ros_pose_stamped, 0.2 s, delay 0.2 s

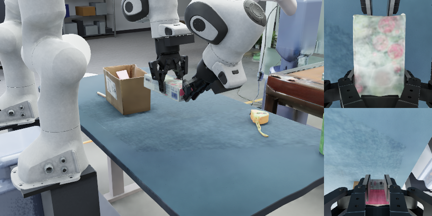R 342 -425 217, -2 64 -76, -100 -3 0, 21. L 340 -325 218, 1 -17 -99, -100 -3 0, 56. Camera -253 -1166 539, 52 78 -36, 83 -55 -1
right_pose: {position: {x: 0.3419, y: -0.4248, z: 0.2170}, orientation: {x: -0.673, y: 0.655, z: 0.246, w: 0.240}}
right_gripper: {position: 0.0208}
left_pose: {position: {x: 0.3401, y: -0.3254, z: 0.2181}, orientation: {x: 0.714, y: -0.695, z: 0.062, w: 0.057}}
left_gripper: {position: 0.0557}

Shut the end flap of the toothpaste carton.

right_pose: {position: {x: 0.3423, y: -0.4519, z: 0.2281}, orientation: {x: -0.672, y: 0.656, z: 0.246, w: 0.240}}
right_gripper: {position: 0.0610}
left_pose: {position: {x: 0.3393, y: -0.3280, z: 0.2185}, orientation: {x: 0.713, y: -0.696, z: 0.062, w: 0.059}}
left_gripper: {position: 0.0158}
